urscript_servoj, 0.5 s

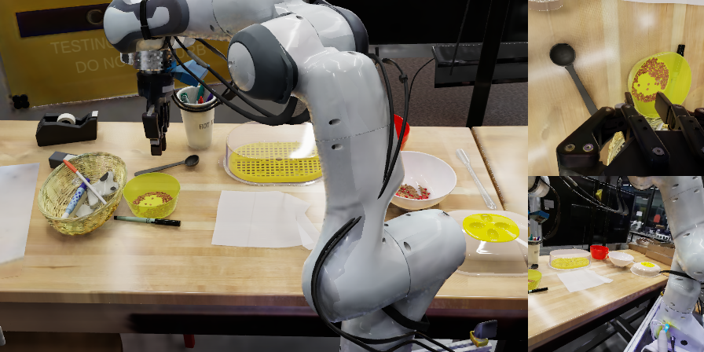R joints 14 29 6 -85 7 102 -52, 586 251 107, -27 9 -96, -90 34 28, 34. Camera -654 353 917, 78 -21 -59, -26 -97 0
servoj([0.2526, 0.5012, 0.1104, -1.4914, 0.1237, 1.7796, -0.9099])
rq_move(155)

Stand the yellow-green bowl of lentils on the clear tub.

servoj([0.2594, 0.5519, 0.1216, -1.5876, 0.1226, 1.9323, -0.9169])
rq_move(156)
